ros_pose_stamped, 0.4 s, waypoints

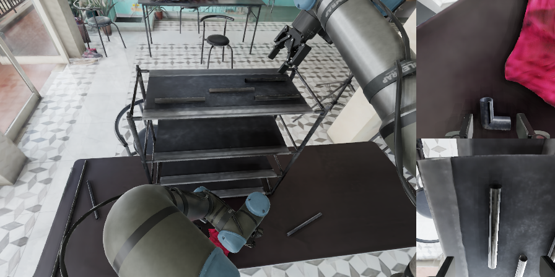R 660 -318 610, 0 42 -91, -100 0 0, 87. L 328 -241 17, 0 0 -100, 50 87 0, 50. Camera 74 -4 945, 65 -13 -75, -13 -99 6
right_pose: {position: {x: 0.6601, y: -0.3185, z: 0.6101}, orientation: {x: -0.692, y: 0.689, z: 0.153, w: 0.153}}
right_gripper: {position: 0.0872}
left_pose: {position: {x: 0.3275, y: -0.2410, z: 0.0172}, orientation: {x: 0.260, y: 0.966, z: 0.000, w: 0.000}}
left_gripper: {position: 0.0497}

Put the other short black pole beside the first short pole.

right_pose: {position: {x: 0.6600, y: -0.3185, z: 0.6100}, orientation: {x: -0.692, y: 0.689, z: 0.153, w: 0.153}}
right_gripper: {position: 0.0874}
left_pose: {position: {x: 0.3272, y: -0.2406, z: 0.0589}, orientation: {x: 0.260, y: 0.966, z: 0.000, w: 0.000}}
left_gripper: {position: 0.0493}
